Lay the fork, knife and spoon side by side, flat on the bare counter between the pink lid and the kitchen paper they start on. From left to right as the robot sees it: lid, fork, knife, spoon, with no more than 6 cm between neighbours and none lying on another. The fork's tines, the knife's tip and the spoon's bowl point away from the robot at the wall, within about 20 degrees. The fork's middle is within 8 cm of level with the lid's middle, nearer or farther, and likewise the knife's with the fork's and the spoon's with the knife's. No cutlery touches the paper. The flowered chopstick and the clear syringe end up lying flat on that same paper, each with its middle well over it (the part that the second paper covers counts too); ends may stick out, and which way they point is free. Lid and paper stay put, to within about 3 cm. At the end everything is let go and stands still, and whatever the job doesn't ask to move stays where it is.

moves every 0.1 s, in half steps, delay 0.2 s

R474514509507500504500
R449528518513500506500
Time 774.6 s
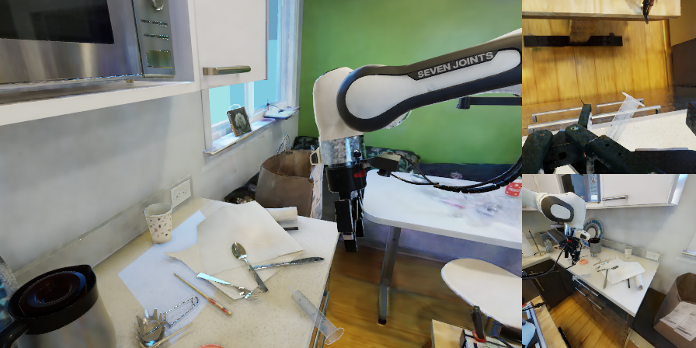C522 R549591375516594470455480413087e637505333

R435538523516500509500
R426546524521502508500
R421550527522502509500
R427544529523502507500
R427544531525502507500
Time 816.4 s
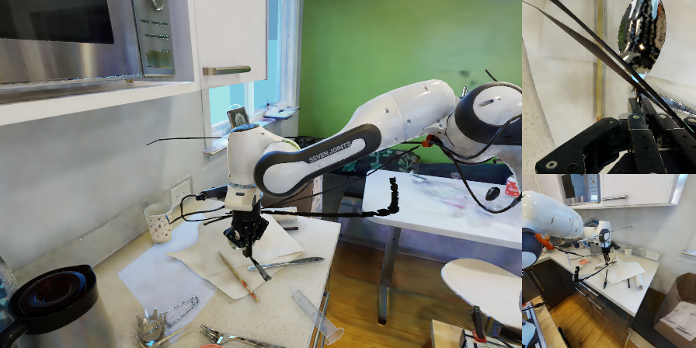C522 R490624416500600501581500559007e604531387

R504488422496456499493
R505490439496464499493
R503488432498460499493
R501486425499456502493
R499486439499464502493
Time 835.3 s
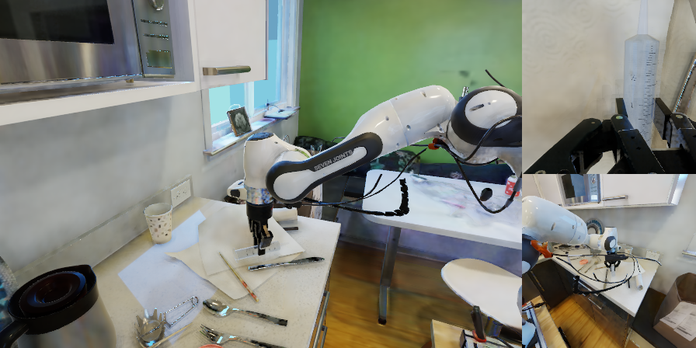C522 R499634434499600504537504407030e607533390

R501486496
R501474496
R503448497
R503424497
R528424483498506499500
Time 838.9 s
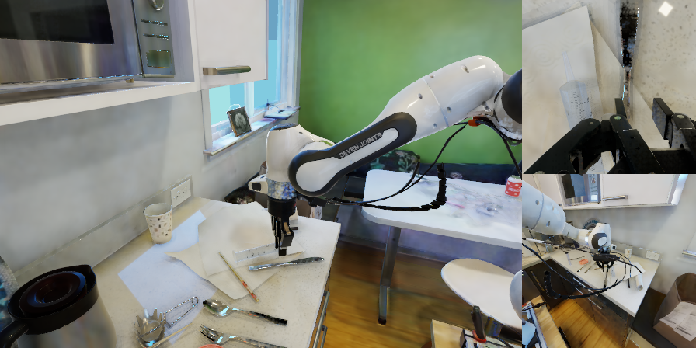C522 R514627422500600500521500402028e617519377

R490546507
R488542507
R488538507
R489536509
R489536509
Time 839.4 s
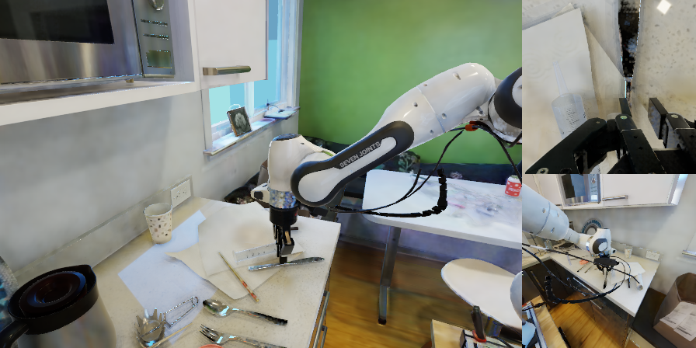C522 R515633422500600499519499402024e616520379

R489534509
R490530507
R490524507
R490520507
R490518507
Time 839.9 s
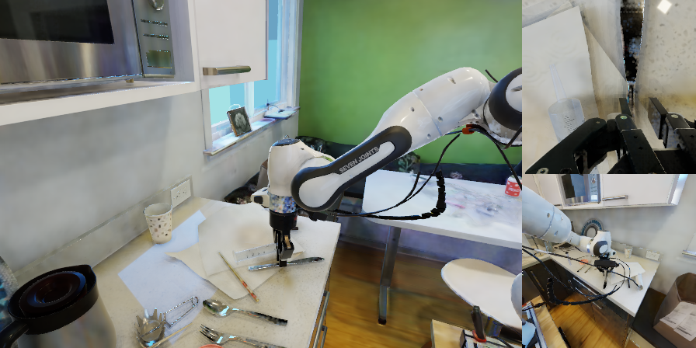C522 R515636422500600498519499402024e616522381

R490518507
R490514505
R490510505
R492502506
R494498507
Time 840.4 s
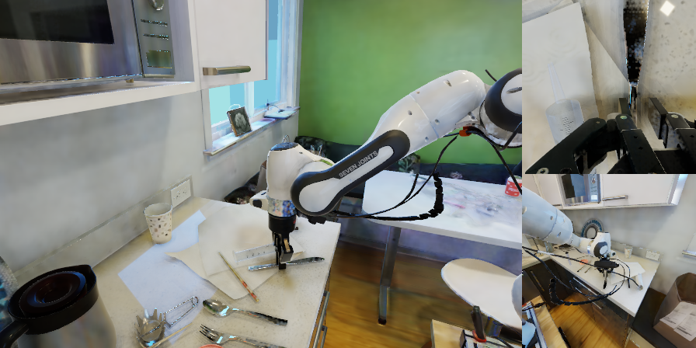C522 R514638422500600500520500402024e615523382

R499498504
hold
hold
R502498499
R502498499
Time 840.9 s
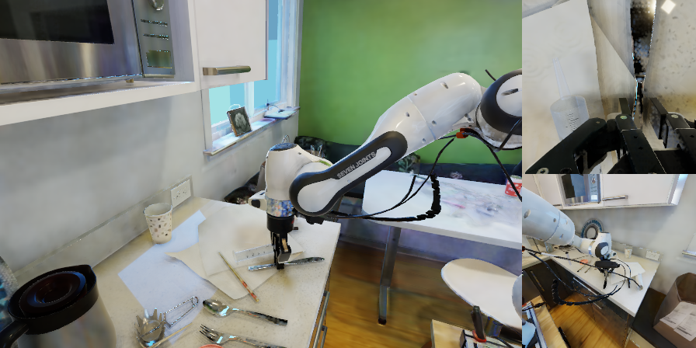C522 R513639423499600500520500402024e615524383

R504498499
R504498499
R504498499
R504498499
R504498499
R504498499501500498476
R502498499501500498476
R502498499500500500480
R502498499500500500488
R501498498500500500489
R501498498500500500489
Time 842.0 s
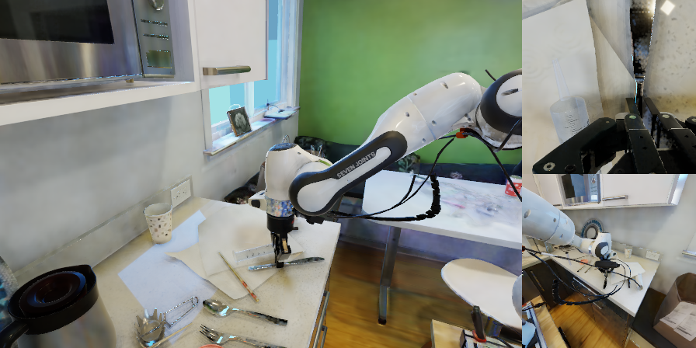C522 R513638423500600500521500402011e615523383

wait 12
R502470501
R502440501
R501430498500484500490
R501428498500466500490
R500440494498452501490
R499450489498446501490
R496458484495444503490
R493464479495442503490
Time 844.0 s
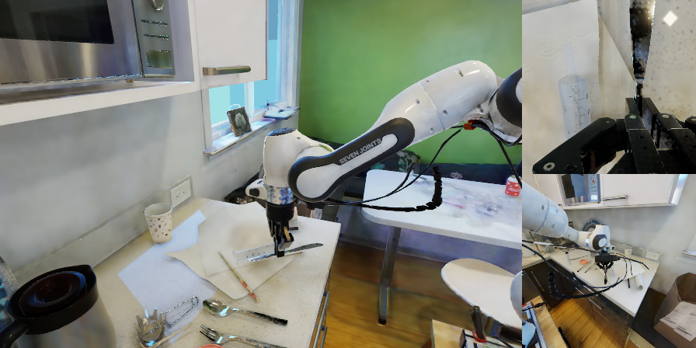C522 R513629422501600502531501405011e616520379

R493468473495442503490e508490488
R491472468495442503490e508490488
R492478464495442503490
R494484463498442501490
R494488463498440501490
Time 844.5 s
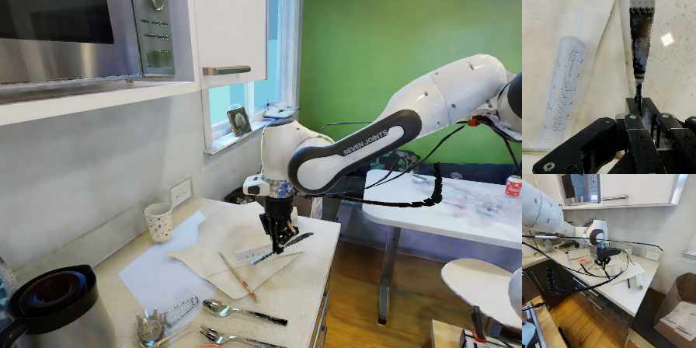C522 R511622417501600501565500424011e618519377

R494492463498440501490
R493494467498440501490
R492496469497440503490
R490496470499440504490
R487498471499440504490e511504512
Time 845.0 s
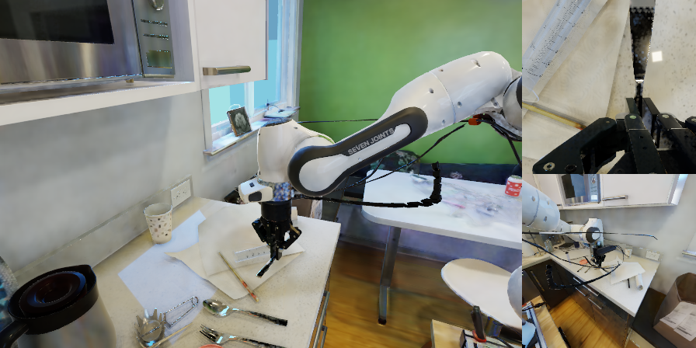C522 R510620408502600500587498451011e619518376

R486498469498440506490e510508515
R484498468496440505490
R484498468496440505490
R482498470496440505490
R482498470496438505490
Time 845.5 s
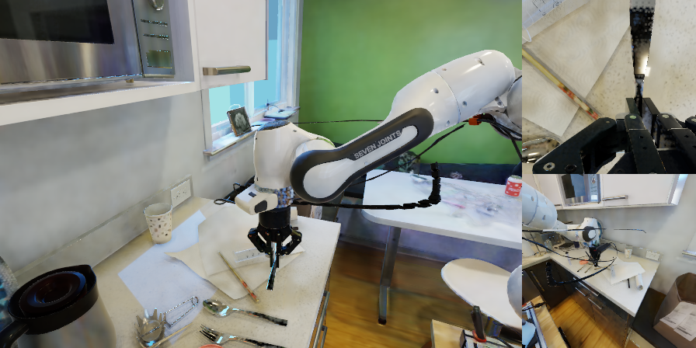C522 R509620400503600501599498484011e619517375

R480498467494438507490
R478498467494438507490
R478498467494440507490
R479496465494440507490
R477496464494440507490
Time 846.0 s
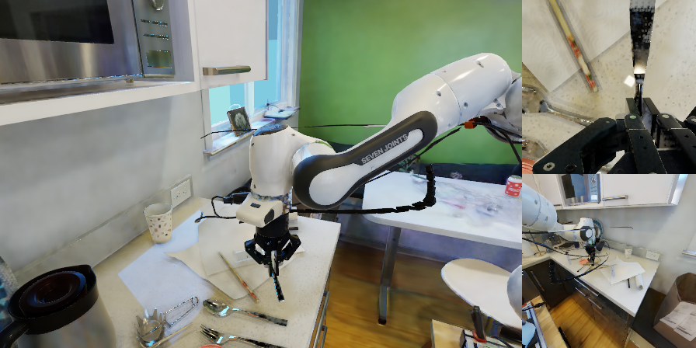C522 R507620392503600502598497520011e619519377

R476496462494438507490
R474496461494438505490
R474496461494438505490e497524532
R472496461494440505490
R472496461494440507490
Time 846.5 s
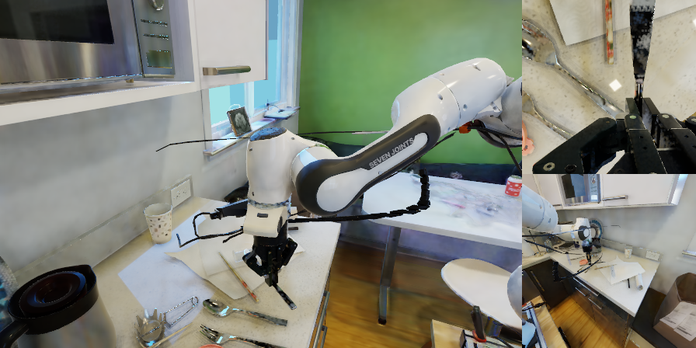C522 R506620385503600502587496550011e619520380

R474496461494440507490
R474496461492438506490
R474498459493438504490
R472500459493438504490
R472500459493440504490
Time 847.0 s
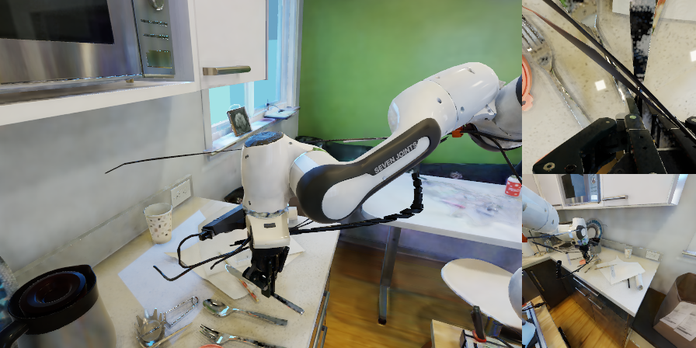C522 R504621377503600503561496579011e617522382

R472504461492440506490
R473510465492440506490
R476526476492456506490
R481540486492472506490
R483552495493484504490e487554552
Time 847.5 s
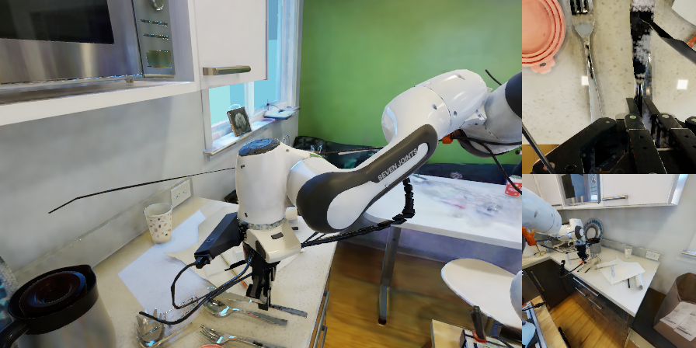C522 R502622369502600503530496595011e615525385

R479556500492490506490e487556552
R476544497491492508490
R477540493490496507490
R475536493491498508490
R473534492491500508490
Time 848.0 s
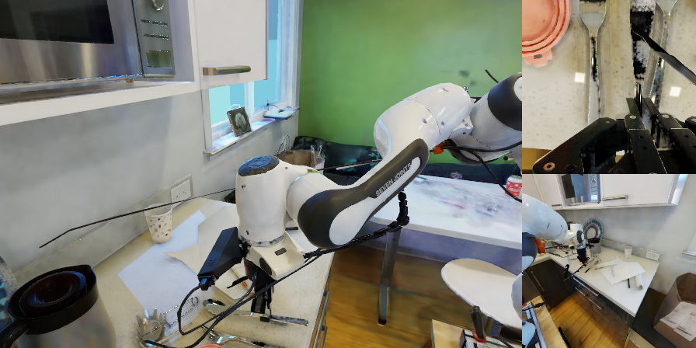C522 R503630369504600504521496598011e613530389

R473528492493500508490e491538531
R471526492493500510490e491538531
R473524492493500510490
R476526491493500508490
R476528491493502508490
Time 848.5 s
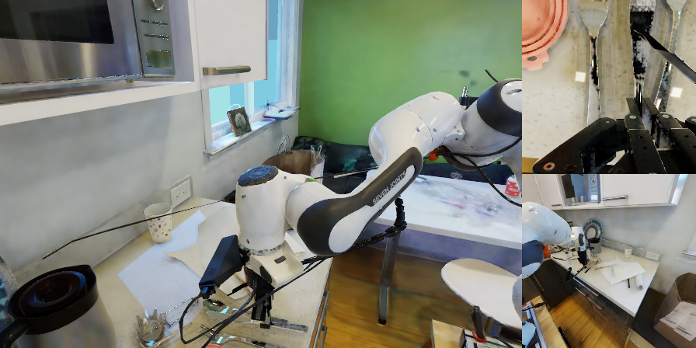C522 R503634369504600503520496598011e612533392

R474526490493502508490
R472520490493502508490
R471514492493500510490e494526521
R471508492493500510490e496526520
R473506492493502510490
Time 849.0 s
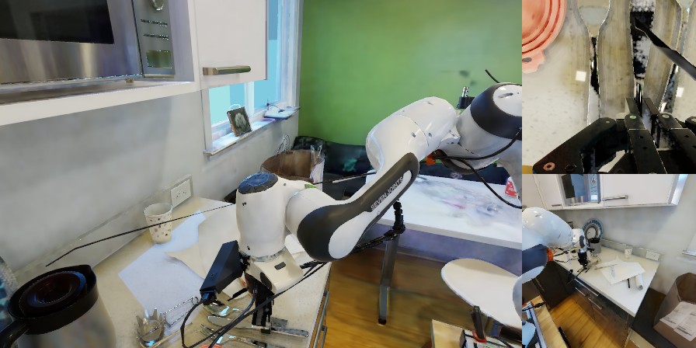C522 R503638369504600503520497598011e611535394

R473506492493502508490
R473504492493502508490
R477504493496500507490
R482504497496500505490
R488502499
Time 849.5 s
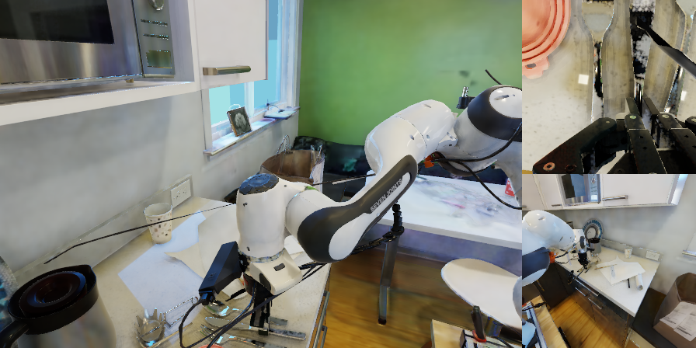C522 R501639368502600501520498598011e611537395

R494500500
R498498501
hold
hold
hold
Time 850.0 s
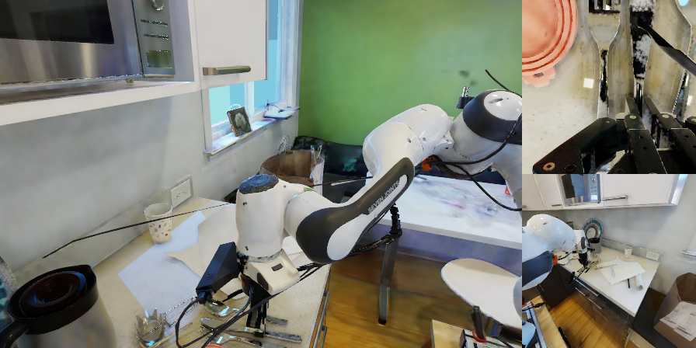C522 R499639368500600499521501598011e611539396

R503500503
R503500503
R503500503
R503500503
R503500503
R503500503
R501498502502500501514
R501498502502500501509
R501498502500500500508
R502496501
R502484501
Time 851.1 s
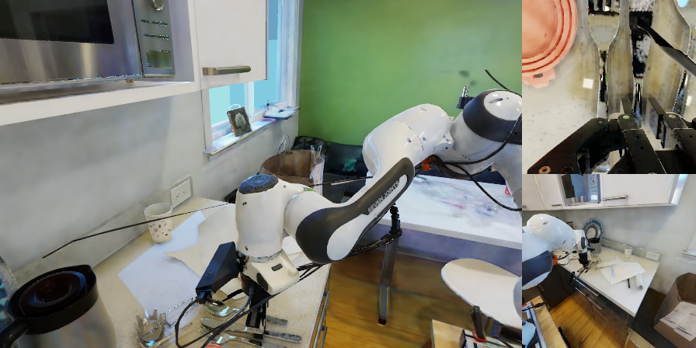C522 R499639368500600500521500598021e611538396

R502472501
R502436499
R504406499
R511382499e529478492
R515372500e530478490
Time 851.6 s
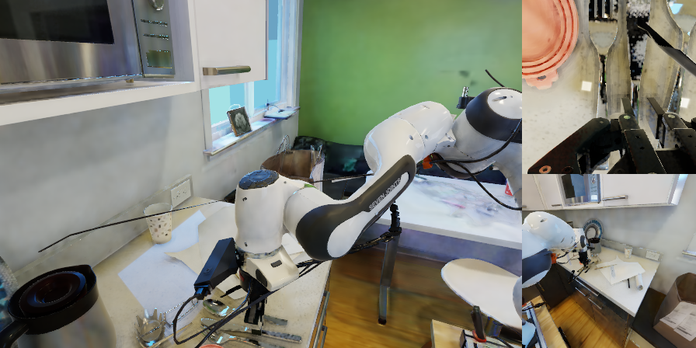C522 R498635368498600501521500598019e611537395

R515370500497498495500
R515372500495498494500
R516410501495496494500
R516446503493496494500e511496499
R518476503493496494500e507502504
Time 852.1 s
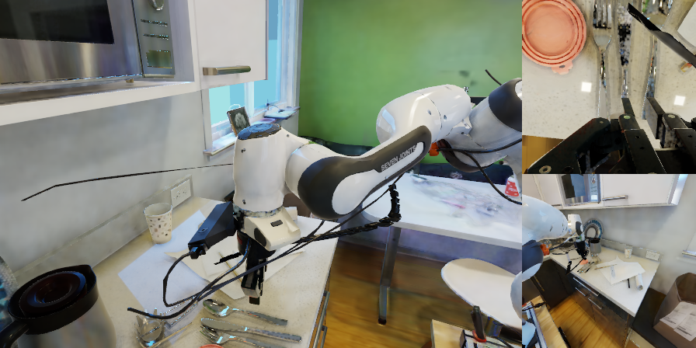C522 R497613368497600503523498597019e615533393

R518490503492496493500
R516492503492496493500
R516490503492496493500
R512490501493496496500
R506492500494496498500
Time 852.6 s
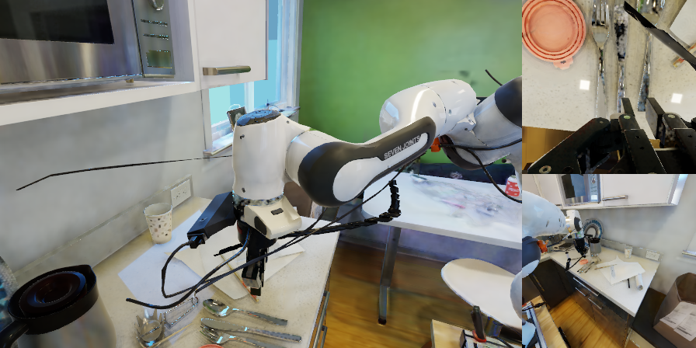C522 R498609368498600503522497597019e616532392

R503494497
R501498496
R501500496
hold
hold
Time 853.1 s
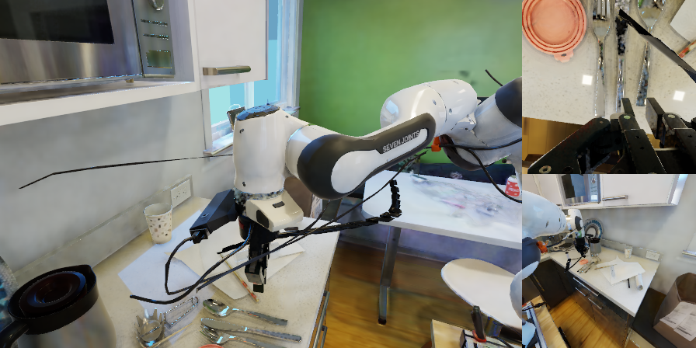C522 R499608368500600500520500598019e616532393

hold
hold
hold
hold
hold
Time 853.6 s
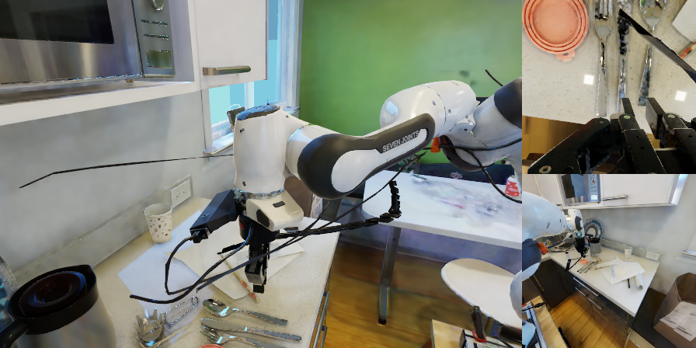C522 R499608368500600499520501598019e616533393

hold
hold
hold
hold
hold
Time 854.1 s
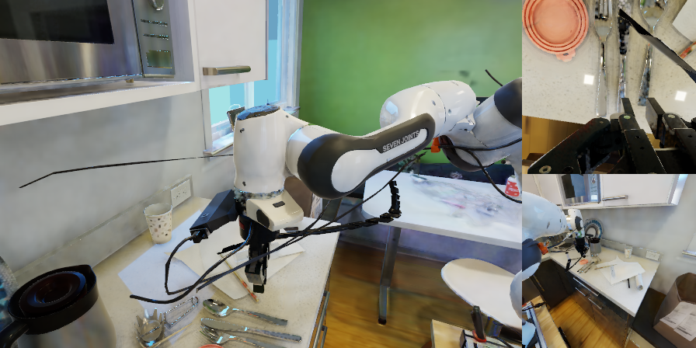C522 R499608368500600499520501598019e616533393

hold
hold
hold
hold
hold
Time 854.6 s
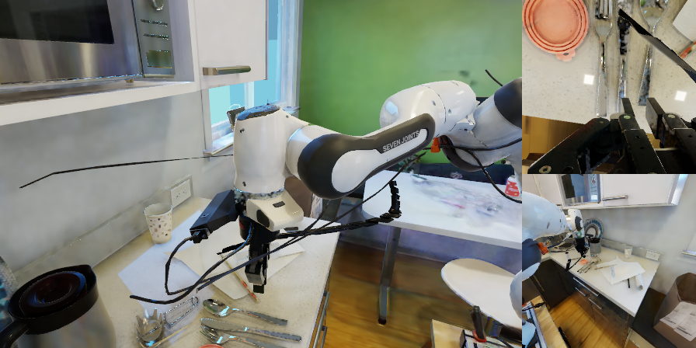C522 R499608368500600499520501598019e616533393

done
